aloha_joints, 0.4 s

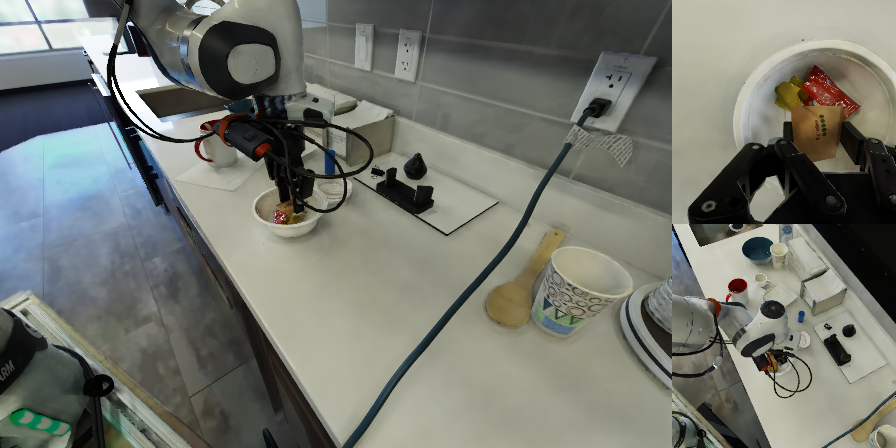R joints 17 6 -27 -143 2 148 8, 456 -87 57, -3 -1 -100, 32 95 -2, 45. Camera 71 -423 404, 67 40 -63, 51 -86 -1
[0.295, 0.098, -0.475, -2.498, 0.043, 2.576, 0.135, 0.54]

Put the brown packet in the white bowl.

[0.287, 0.138, -0.457, -2.514, 0.102, 2.652, 0.104, 0.70]
